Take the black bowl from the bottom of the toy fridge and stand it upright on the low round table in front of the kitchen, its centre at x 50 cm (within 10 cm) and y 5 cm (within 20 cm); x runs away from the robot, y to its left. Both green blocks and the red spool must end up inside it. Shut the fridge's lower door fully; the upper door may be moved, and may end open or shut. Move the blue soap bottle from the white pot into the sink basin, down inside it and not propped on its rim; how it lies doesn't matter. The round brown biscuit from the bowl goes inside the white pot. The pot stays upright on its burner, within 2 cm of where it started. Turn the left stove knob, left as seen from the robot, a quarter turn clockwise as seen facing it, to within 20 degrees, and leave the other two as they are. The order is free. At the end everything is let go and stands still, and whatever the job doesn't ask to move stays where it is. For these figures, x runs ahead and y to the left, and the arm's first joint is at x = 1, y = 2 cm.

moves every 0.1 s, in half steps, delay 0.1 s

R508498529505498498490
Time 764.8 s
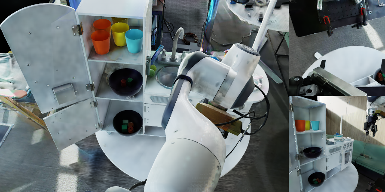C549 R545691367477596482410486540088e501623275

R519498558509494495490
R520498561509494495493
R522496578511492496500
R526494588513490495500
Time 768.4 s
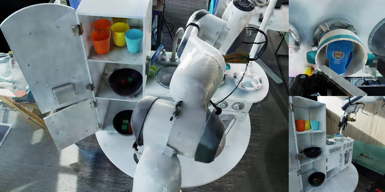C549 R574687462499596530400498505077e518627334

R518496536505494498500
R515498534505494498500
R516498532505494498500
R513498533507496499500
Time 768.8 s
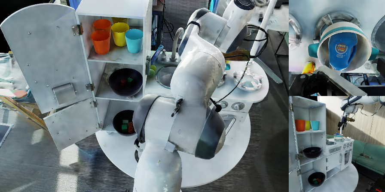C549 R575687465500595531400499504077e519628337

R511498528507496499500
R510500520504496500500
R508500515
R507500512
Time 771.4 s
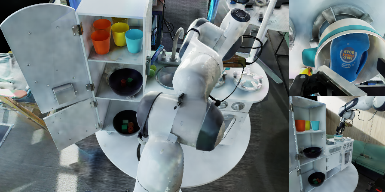C549 R577702473499595532400498501077e521633344

R504536515
R504522511
R504514506
R503508504
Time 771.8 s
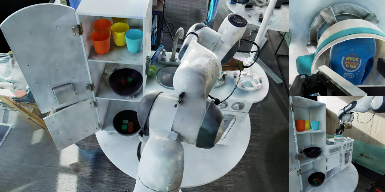C549 R577707474499595532400498501077e521635347

R503506504
R503504504504500497460
R503504504504500497460
R501504503504500497460
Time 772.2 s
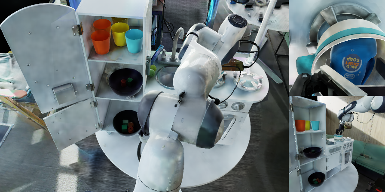C549 R577708475499595532400498501071e522635347

R501504503504500497460
R502506501503500499460
R501506498503500499460
R499506497
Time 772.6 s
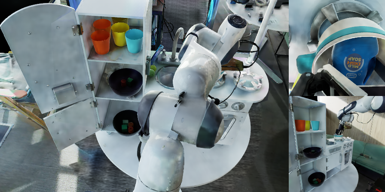C549 R577707476500594534400499501068e521635347

R498506495
R496506494
R496506494
R498494499
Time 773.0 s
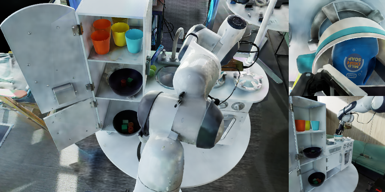C549 R578707476500594535400500501068e521635346

R497482505
R497468510
R498454517
R498430521
R501410525
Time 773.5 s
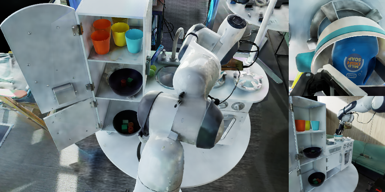C549 R577706476500594535400500501068e521635346

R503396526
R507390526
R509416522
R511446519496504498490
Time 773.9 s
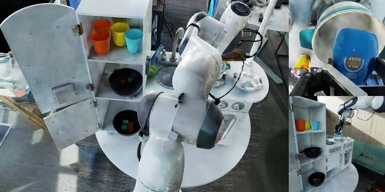C549 R576694478498593536400498499065e522635346

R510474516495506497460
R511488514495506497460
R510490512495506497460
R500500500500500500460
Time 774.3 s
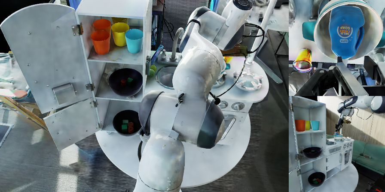C549 R576691479498593536400498499038e522636347

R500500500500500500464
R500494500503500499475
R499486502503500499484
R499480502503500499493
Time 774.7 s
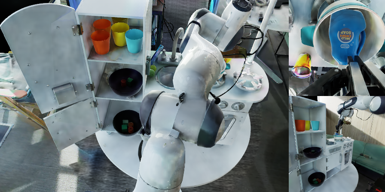C549 R576694479497594533400497500004e523636348

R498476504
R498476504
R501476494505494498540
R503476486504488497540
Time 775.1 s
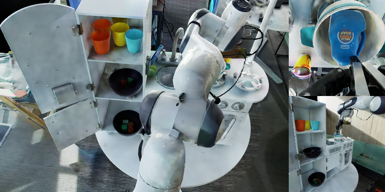C549 R576694479497594533400497500002e523636348

R505478476504482497540
R504482469504480497540
R500488462503478499540
R495490460503476499540
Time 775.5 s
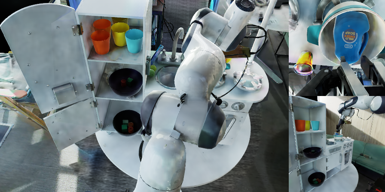C549 R578692477497594534400500494034e523636347

R489504468502478501539
R487518476504480502530
R485534490504486502522
R486542502504490502513
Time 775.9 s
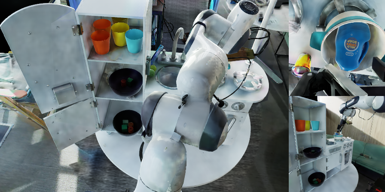C549 R579694474495594533401500485069e524634345

R488532507506494501500
R491528514506496501500
R497524516507498499500
R498522517507498499500
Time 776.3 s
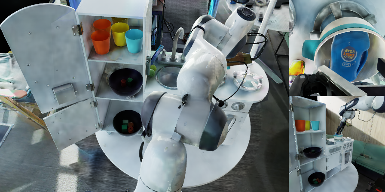C549 R577700473494595532401499483078e523635346

R500518518507498499500
R498516517507498499500
R498514517507498499500
R498512517507498499500
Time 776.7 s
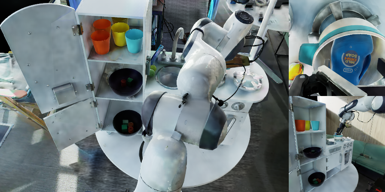C549 R577704474494595532401499483078e524635347

R500508513507498499500
R500504513507498499500
R501502512507498499500
R499500511507498499500
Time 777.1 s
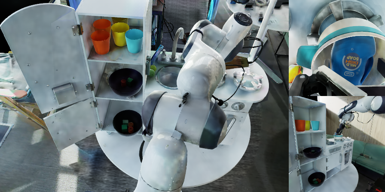C549 R577706475494595532401499483078e524636347

R499498511507496499500
R499498511507496499460
R499496511506498501460
R499496511506498501460
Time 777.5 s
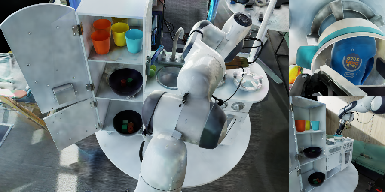C549 R577706475494594532401499483071e524636347

R500498509504498500460
R502498505503498499460
R501500503503500499460
hold
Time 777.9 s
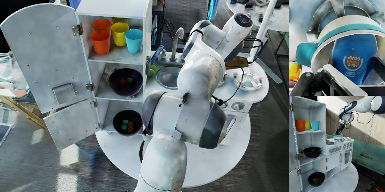C549 R577706477493594534402500482068e524636348

hold
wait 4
R499500497
R499500497
R499500497
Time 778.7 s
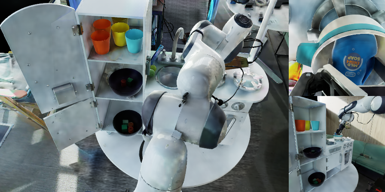C549 R577706477494593535402500482068e524636348

R499500497
R499500497
R499500497
R499500497
R499500497
hold
R500496500500500500514
R498494504500500500506
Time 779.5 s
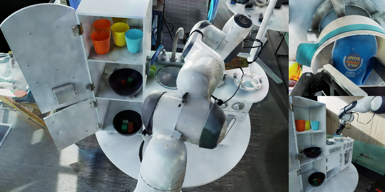C549 R577706477494593535402500482068e524636347

R499494506500500500506
R499492506
R499492506
R502492505
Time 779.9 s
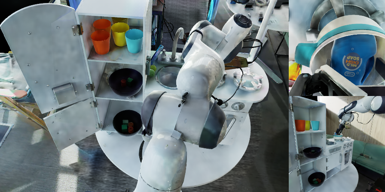C549 R576706477494593535402500482073e524636347

R502492505
R502492505
R502492505
R502492505
R502494505
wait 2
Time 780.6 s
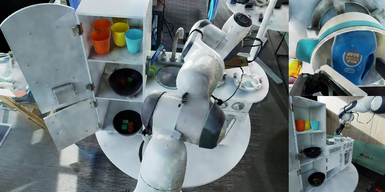C549 R576705478494593536402501482073e523636347

R500504500
R500506500
R502506501
R502504501
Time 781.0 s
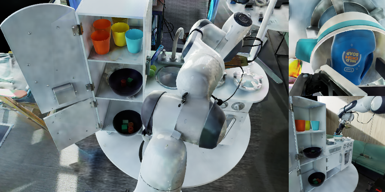C549 R576705477494593535402500482073e524636348

R504504502
hold
hold
hold
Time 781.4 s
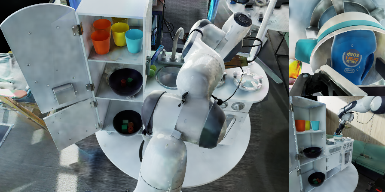C549 R576705478493593535402500482073e524636348

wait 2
R501504498
R502510496
R502512496
R502512496
R499510497
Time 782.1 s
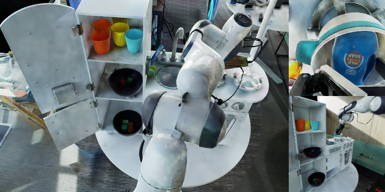C549 R577706478494594535402500482073e524637348

R499506497
R499504497500500500460
R499504497500500500460
R499502497500500500460
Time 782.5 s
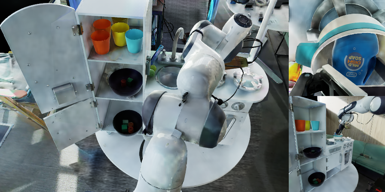C549 R577707478493594534402500482069e524637348

R499504497500498500460
R499504497500498500460
R499504497500500500460
R499504497
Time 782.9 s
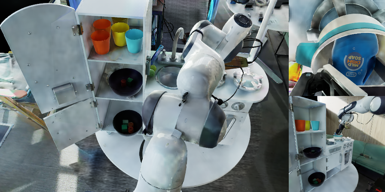C549 R577707478493594534402500482068e524637348

R499504497
R499504497
R499504497
hold
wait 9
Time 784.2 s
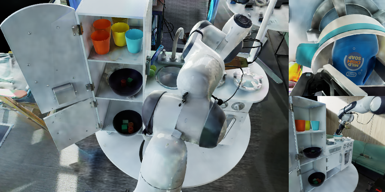C549 R577707478494594535402500483068e524637348

hold
R496490503
R497478507
R497464510
R496450513
R496426518
R498404523
R501388525
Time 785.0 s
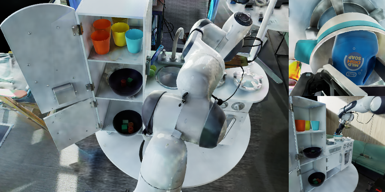C549 R576704478493594534402499482068e524637348

R503382526
R504410524
R505438522
R506464521
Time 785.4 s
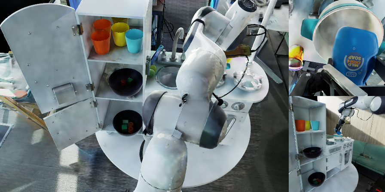C549 R575692479492593535402499481068e524637348

R506478519
R506480519
R506474519
R505464518
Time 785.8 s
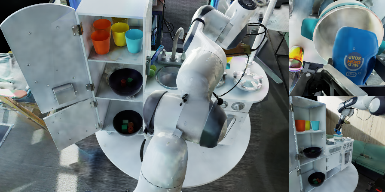C549 R575693479492594533402498482068e525638350

R505462513506500496490
R503466508506498496490
R501478503
R499492497
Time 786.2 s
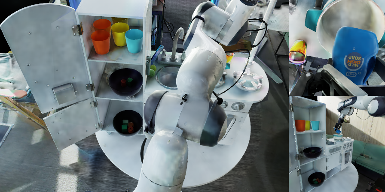C549 R576689481494594535402500482068e525639351

R497500496
R497504496
R497504496
R498504495
R498504495
R498504495
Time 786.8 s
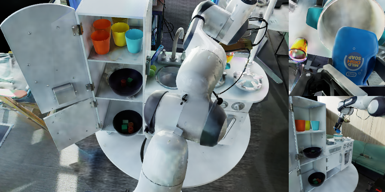C549 R576688482494594535402500482068e525639351

R497502496
hold
R499496497
R499496497
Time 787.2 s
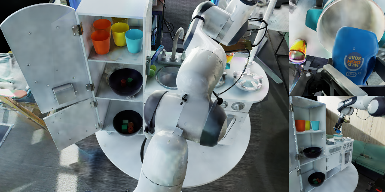C549 R576689481494594534402500482068e525639351

hold
hold
hold
R502500505
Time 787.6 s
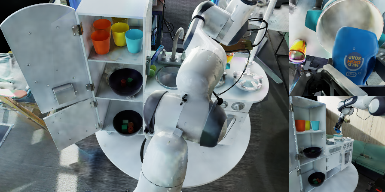C549 R576688481493594535402500481068e525638350

R502500505
R500500504
hold
R479502498497510505490
R456502494494518508490
R427502489490530515490
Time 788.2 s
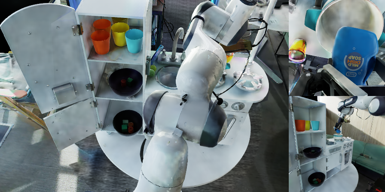C549 R575688481493594535402499483068e524638350

R408500484488538516490
R420500481489532514490
R420500477489534514490
R420500472488538516490
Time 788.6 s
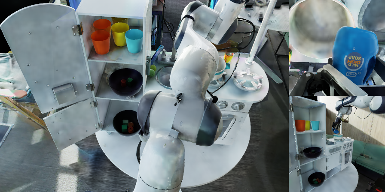C549 R563689481491594532400492496068e521636348

R434502475489534514490
R426502473489536514490
R422502473488540516490
R432502476489536514490
